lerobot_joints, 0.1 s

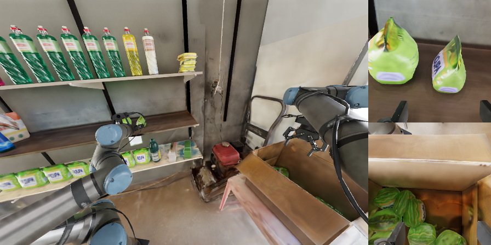R joints -110 -93 -80 -114 103 217, 381 -521 363, -20 33 -92, 86 52 1, 87. L joints 56 -130 133 -147 -42 -35, 452 399 452, 88 29 -38, 36 -93 12, 87. Camera -101 -26 761, 89 14 -43, 12 -99 -7
{"right_j1.pos": -110.1, "right_j2.pos": -93.5, "right_j3.pos": -79.7, "right_j4.pos": -114.2, "right_j5.pos": 102.7, "right_j6.pos": 216.8, "right_grip.pos": 99, "left_j1.pos": 55.6, "left_j2.pos": -130.4, "left_j3.pos": 133.0, "left_j4.pos": -146.5, "left_j5.pos": -42.4, "left_j6.pos": -35.3, "left_grip.pos": 99}

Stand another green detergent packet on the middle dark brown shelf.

{"right_j1.pos": -113.2, "right_j2.pos": -89.9, "right_j3.pos": -92.4, "right_j4.pos": -105.9, "right_j5.pos": 100.6, "right_j6.pos": 211.5, "right_grip.pos": 100, "left_j1.pos": 55.6, "left_j2.pos": -130.4, "left_j3.pos": 133.0, "left_j4.pos": -146.5, "left_j5.pos": -42.4, "left_j6.pos": -35.3, "left_grip.pos": 99}
